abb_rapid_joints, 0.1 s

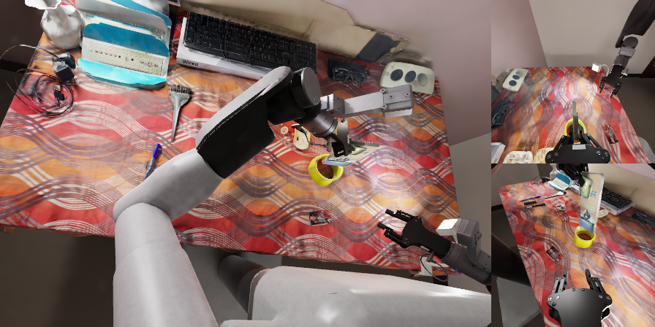R joints -12 116 -66 -118 52 -47 7, 215 -290 115, 47 67 -58, 82 -58 0, 39. L joints -30 19 39 -108 -2 50 -63, 363 -110 213, 4 -81 -58, -100 -4 -2, 9. Camera 115 236 695, 30 -19 -93, 11 -97 23
T_ROB_R: MoveAbsJ [-11.6,116.1,-65.9,-118.3,51.5,-46.6,6.6], vmax, fine, tool0;
T_ROB_R: g_MoveTo 39.5;
T_ROB_L: MoveAbsJ [-30.2,18.9,38.7,-108.5,-1.6,49.6,-63.2], vmax, fine, tool0;
T_ROB_L: g_MoveTo 9.2;

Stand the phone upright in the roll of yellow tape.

T_ROB_R: g_MoveTo 39.7;
T_ROB_L: MoveAbsJ [-29.6,19.2,38.8,-108.5,-1.8,49.0,-62.9], vmax, fine, tool0;
T_ROB_L: g_MoveTo 0.0;
